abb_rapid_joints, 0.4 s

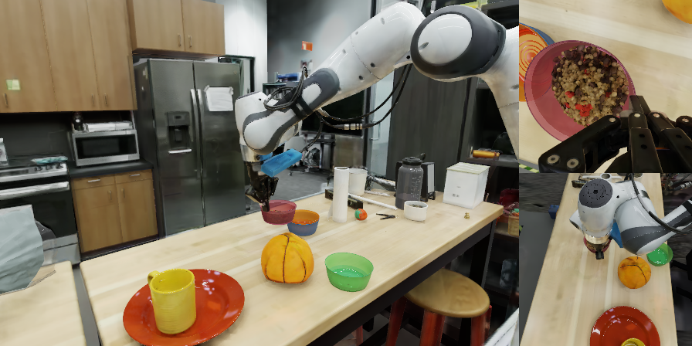R joints 15 24 -2 -99 -12 122 9, 646 117 135, 3 -19 -98, -20 96 -19, 2. Camera -49 645 463, 78 -57 -24, -59 -81 -2
MoveAbsJ [15.2,23.6,-1.6,-99.1,-12.3,122.4,9.1], vmax, fine, tool0;
g_MoveTo 1.6;

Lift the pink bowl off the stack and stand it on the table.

MoveAbsJ [19.3,28.1,-1.3,-96.8,-13.7,123.6,16.2], vmax, fine, tool0;
g_MoveTo 0.0;
